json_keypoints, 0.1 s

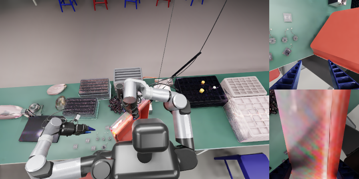R 288 58 419, 0 0 -100, -73 -69 0, 72. L 254 351 265, 16 -67 -73, 3 -73 68, 56. Camera -107 40 1315, 56 -2 -83, -7 -100 -2
{"right": {"points": [288.1, 58.1, 538.9, 321.0, 89.5, 418.8, 254.3, 26.6, 419.0]}, "left": {"points": [234.4, 431.4, 352.2, 255.3, 323.6, 290.6, 252.9, 379.4, 239.0]}}

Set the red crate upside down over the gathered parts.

{"right": {"points": [288.8, 57.3, 538.0, 301.8, 79.0, 417.9, 277.5, 33.8, 418.1]}, "left": {"points": [237.0, 441.0, 376.6, 257.3, 334.5, 312.6, 255.9, 392.1, 262.1]}}
